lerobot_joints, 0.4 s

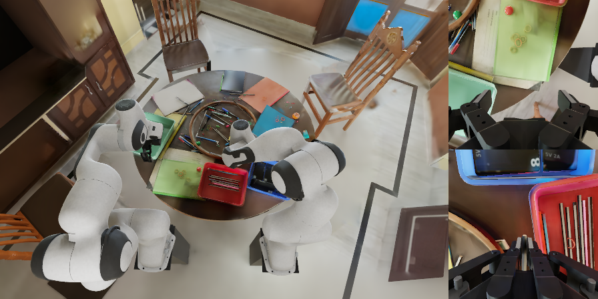R joints 1 5 27 -146 -3 149 94, 401 -92 105, -2 1 -100, -94 34 2, 6. L joints 0 -40 1 -153 -1 112 46, 330 308 309, -1 -3 -100, -100 -2 1, 85. Camera -191 -30 1257, 50 1 -87, 2 -100 1
{"right_j1.pos": 0.8, "right_j2.pos": 5.0, "right_j3.pos": 26.6, "right_j4.pos": -145.7, "right_j5.pos": -2.7, "right_j6.pos": 149.2, "right_j7.pos": 94.4, "right_grip.pos": 7, "left_j1.pos": 0.3, "left_j2.pos": -40.0, "left_j3.pos": 1.0, "left_j4.pos": -152.9, "left_j5.pos": -1.0, "left_j6.pos": 111.9, "left_j7.pos": 45.6, "left_grip.pos": 100}

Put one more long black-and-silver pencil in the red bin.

{"right_j1.pos": 5.4, "right_j2.pos": -7.5, "right_j3.pos": 30.2, "right_j4.pos": -159.0, "right_j5.pos": 8.3, "right_j6.pos": 152.3, "right_j7.pos": 87.5, "right_grip.pos": 0, "left_j1.pos": 0.3, "left_j2.pos": -40.0, "left_j3.pos": 1.0, "left_j4.pos": -152.9, "left_j5.pos": -1.0, "left_j6.pos": 111.9, "left_j7.pos": 45.6, "left_grip.pos": 100}
